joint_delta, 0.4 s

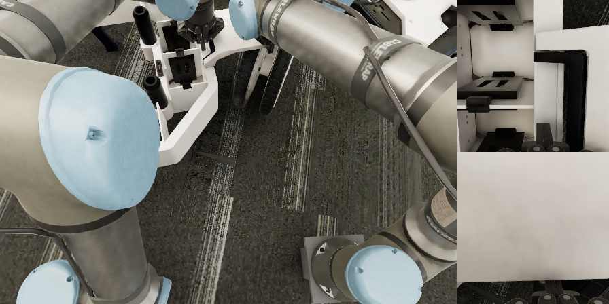R joints -64 -110 -94 -67 91 16, 596 -161 321, 0 0 -100, 18 -98 0, 0. L joints -103 -121 -82 -70 90 -23, 628 31 300, 0 0 -100, 17 -99 0, 0. Camera 81 -8 945, 31 -3 -95, -4 -100 2

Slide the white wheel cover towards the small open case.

R498497506499501497499 L500494508498500497499
